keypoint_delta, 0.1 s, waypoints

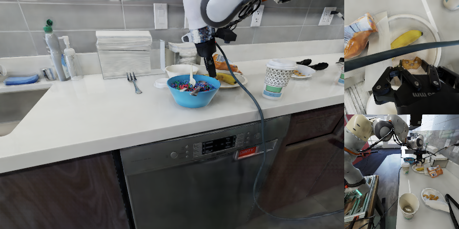R 172 223 691, 31 94 13, -4 15 -99, 63. Camera 248, 0 50 87, 100 0 0

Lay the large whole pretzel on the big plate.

R499500501502502493503499502
